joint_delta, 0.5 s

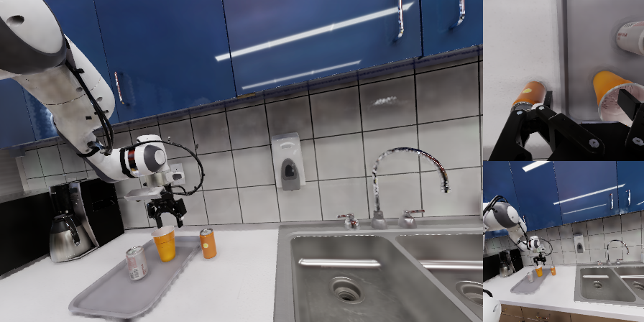R joints 7 18 7 -111 -5 131 16, 606 144 160, 4 -2 -100, 3 100 -2, 86. Camera 44 -309 431, 97 24 -9, 23 -96 -15

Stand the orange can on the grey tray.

R443575489609522451398501
